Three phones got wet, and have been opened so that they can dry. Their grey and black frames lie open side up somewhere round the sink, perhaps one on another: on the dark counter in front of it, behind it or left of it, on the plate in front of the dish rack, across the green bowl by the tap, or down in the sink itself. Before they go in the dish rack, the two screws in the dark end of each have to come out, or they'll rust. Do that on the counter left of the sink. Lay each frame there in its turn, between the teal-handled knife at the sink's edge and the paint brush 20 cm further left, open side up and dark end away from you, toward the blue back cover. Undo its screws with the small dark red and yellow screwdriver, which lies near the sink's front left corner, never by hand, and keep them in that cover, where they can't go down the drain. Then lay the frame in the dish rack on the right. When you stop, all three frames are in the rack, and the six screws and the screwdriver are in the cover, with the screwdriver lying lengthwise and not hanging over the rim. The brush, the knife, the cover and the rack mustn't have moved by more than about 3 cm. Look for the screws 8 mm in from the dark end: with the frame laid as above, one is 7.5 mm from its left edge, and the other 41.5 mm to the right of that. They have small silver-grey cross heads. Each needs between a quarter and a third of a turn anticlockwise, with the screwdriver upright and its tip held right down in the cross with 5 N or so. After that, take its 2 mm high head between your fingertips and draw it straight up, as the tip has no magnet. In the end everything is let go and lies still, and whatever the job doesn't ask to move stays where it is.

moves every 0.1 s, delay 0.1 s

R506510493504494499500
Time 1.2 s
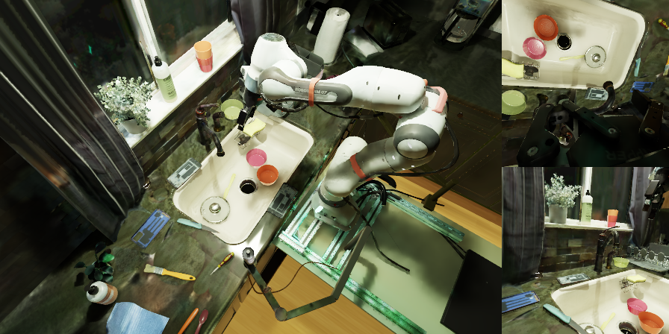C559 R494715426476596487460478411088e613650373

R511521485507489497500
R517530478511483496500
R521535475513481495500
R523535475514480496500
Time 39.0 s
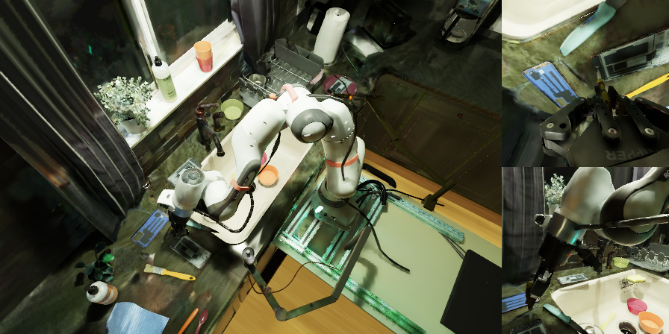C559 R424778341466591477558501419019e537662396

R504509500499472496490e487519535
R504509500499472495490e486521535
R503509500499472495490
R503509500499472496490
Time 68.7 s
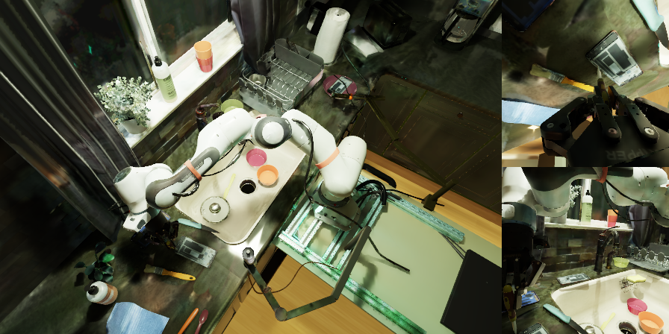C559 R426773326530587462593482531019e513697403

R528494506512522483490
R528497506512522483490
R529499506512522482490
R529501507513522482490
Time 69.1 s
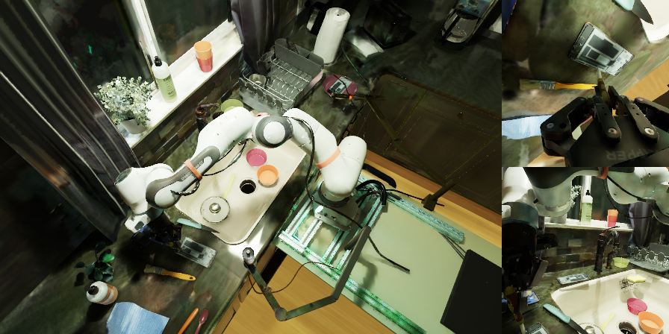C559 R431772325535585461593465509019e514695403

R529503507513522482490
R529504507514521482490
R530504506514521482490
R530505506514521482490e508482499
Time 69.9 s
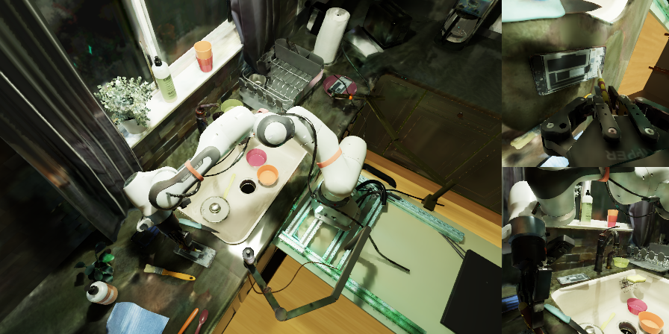C559 R443776325547578458570438465019e515692403

R528505502517519483490
R528506502517519483490
R528506502517519482490
R528505502517518482490
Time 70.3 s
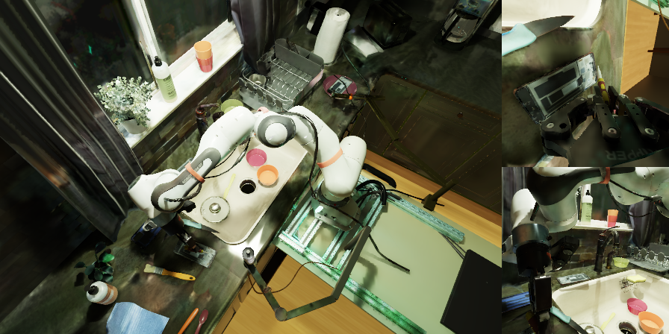C559 R449779324552574457551433445019e516691403

R528505502517518482490
R529505502518517482490
R529505502518517482490
R530504502519516482490
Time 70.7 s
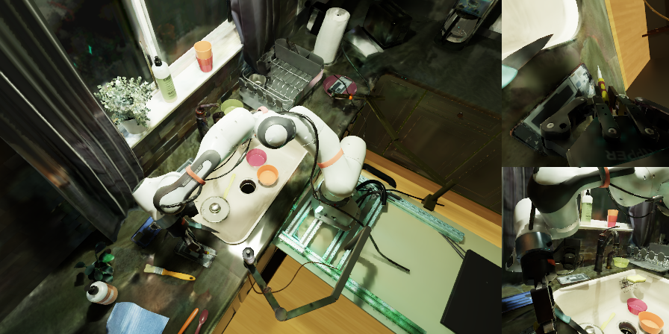C559 R454782323556570456527435430019e516690402

R530504502519516481490
R531503502519516481490
R531503501519516481490
R531503502519515481490
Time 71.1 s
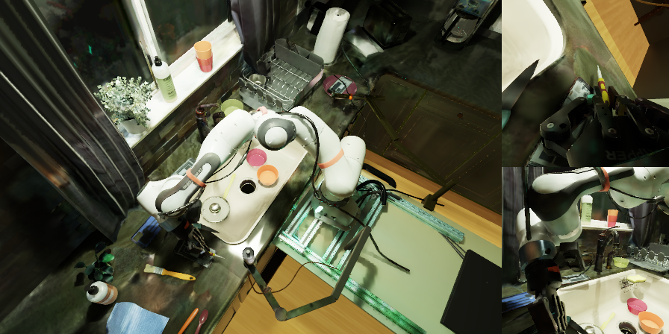C559 R459785322560566456503442418019e516690401

R531503502520514481490
R531503502520514481490
R531503501520514481490
R531503501520514480490
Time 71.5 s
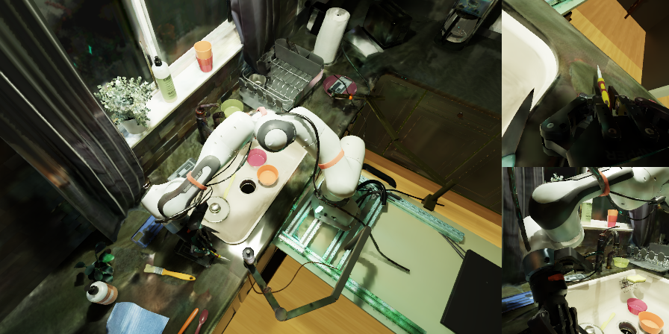C559 R464787321564562455481457412019e516690400

R532503501521513480490
R532502501521513480490e504489486
R532502501521512480490e504489486
R526499502516508485490
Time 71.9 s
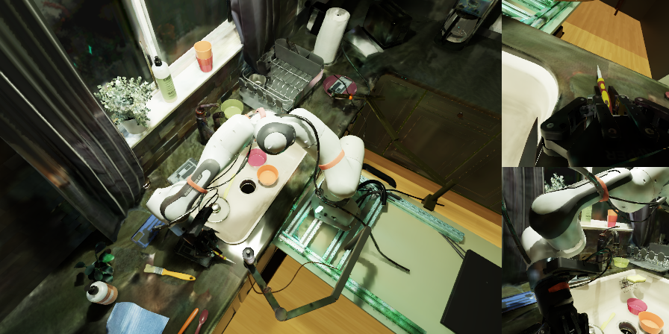C559 R470790321568557455461476411019e515690398

R525499502516507486490
R524498502515507487490
R523499502515506487490
R521500502511504490490
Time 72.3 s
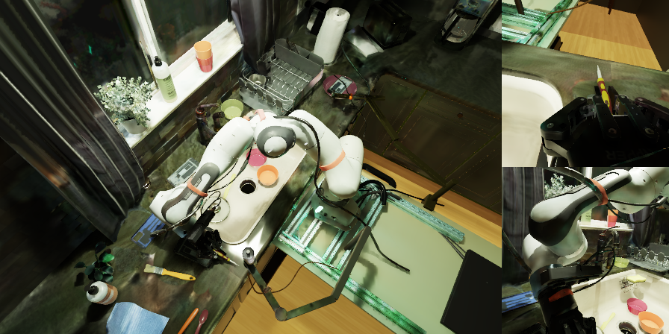C559 R473792320570555455451491413019e515689396

R519501502508501493490
R517503502506499495490
R515501502505499496490
R514502501505499496490
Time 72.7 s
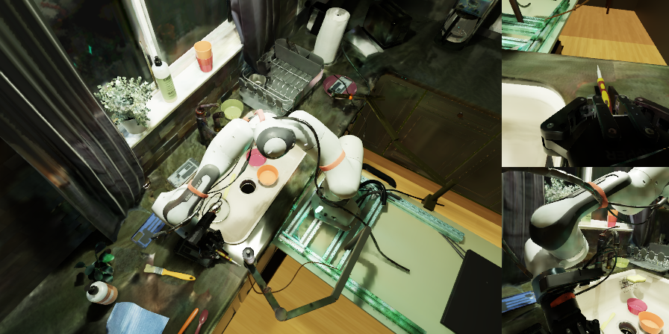C559 R475793321571554455449496414019e515689396

R513502500504499496490
R512501499504499497490
R512501499504499497490
R511500498504499497490
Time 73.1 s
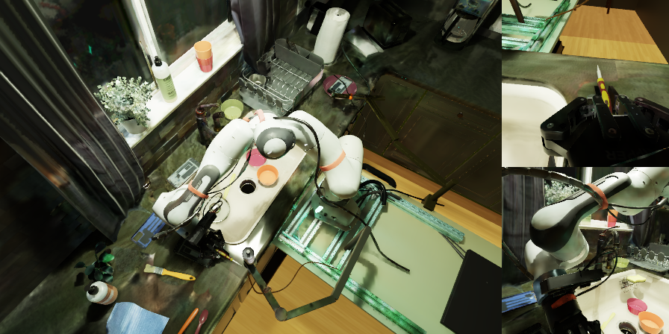C559 R475794321572554456449497414019e515689395

R511500499504499497490
R511500499503499497490
R511500499503499497490
R510499499503499497490
R507499500502499498490
R504498501
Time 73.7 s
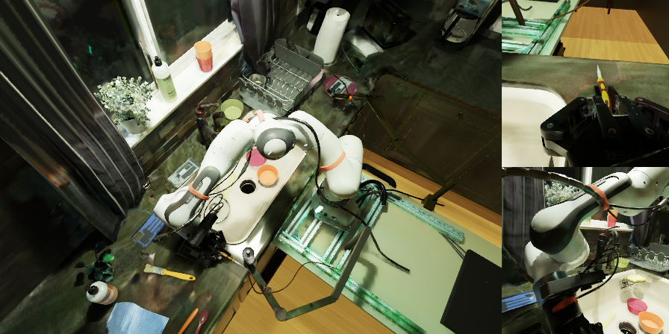C559 R477794320573553457449499414019e515689395

R502498503
R501498503
R500498503
R500498503
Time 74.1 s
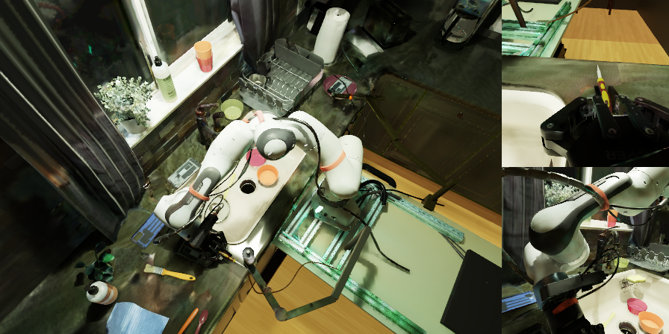C559 R478794320574553457450500414019e515689395

R500499502
hold
hold
R500501501500499500519
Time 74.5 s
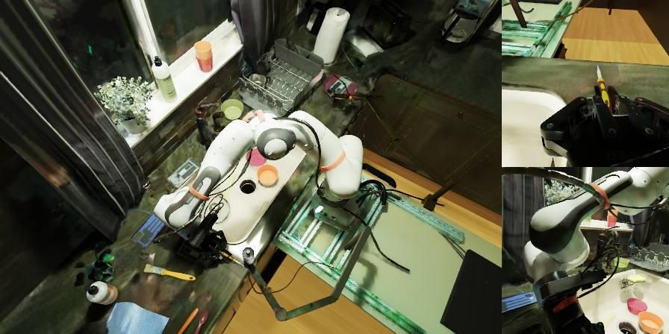C559 R478794321573553457450500414019e515689395

R500501501500499500519
R500501501500499500519
R500501501500500501512
hold
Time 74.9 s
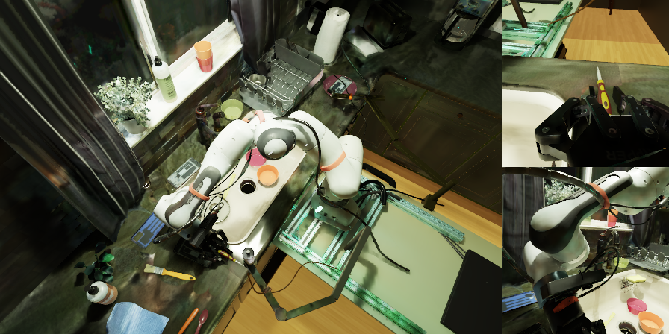C559 R478794321574553458450500413038e515689395

hold
hold
R493487502502500504500
R486473503503500507500
R472475506506499514500
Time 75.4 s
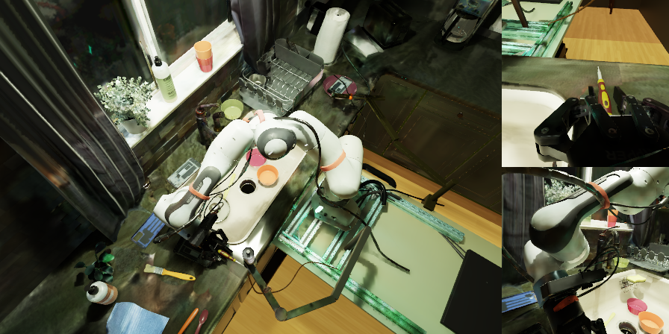C559 R477792322573555458450500413038e516687394

R462480508509499520500
R455490509511499523500
R452497508512499524500
R452503507513499524500
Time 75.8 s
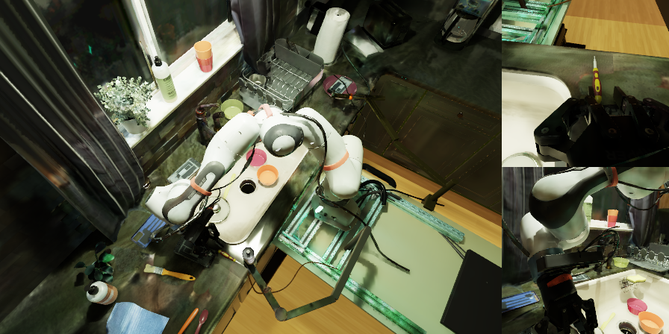C559 R465787326560572465452498412038e520680393

R451506507513499525500
R450507508513498525500
R450506509513498525500
R451507509513498524500
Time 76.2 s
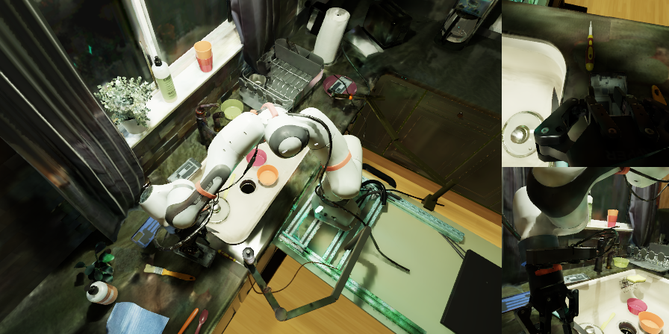C559 R451788329541588477455497410038e523677389

R453507509512499523500
R467506505509500517500
R472506505508500515478
R475506505508500514478
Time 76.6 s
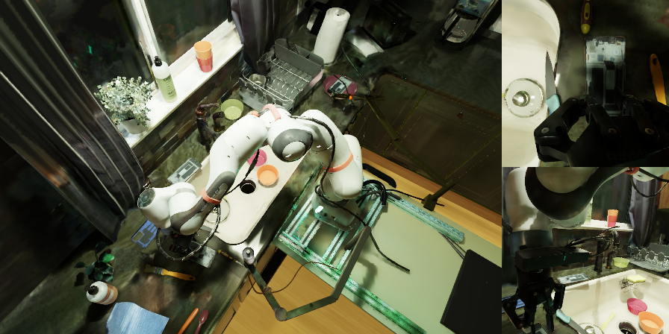C559 R439789332523597487458498409035e524675385

R475506505508500513481
R479506503506500511491
R483505501505500509500
R486505500504500508500
